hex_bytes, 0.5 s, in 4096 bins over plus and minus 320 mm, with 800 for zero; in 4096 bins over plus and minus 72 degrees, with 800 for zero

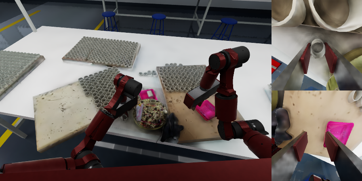R 307 542 382, 12 99 7, 86 -14 49, 35. L -64 655 385, 0 100 0, 77 0 64, 27. Base. Head -3 48. Camera 673, 0 75 67, 100 0 0

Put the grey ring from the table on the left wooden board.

8008008008008008009DC8027DD78F8117F284AD6A800800800800800
